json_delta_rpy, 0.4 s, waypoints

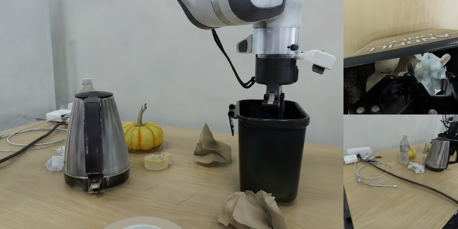R 602 -340 101, -2 -4 -100, -100 -4 2, 36. Camera -93 -432 304, 89 40 -22, 41 -91 0

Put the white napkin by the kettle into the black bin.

{"arm": {"position": {"x": 5.3, "y": 0.8, "z": -20.3}, "rotation": {"roll": 2.1, "pitch": -1.2, "yaw": 1.0}, "grip": 0.00}}
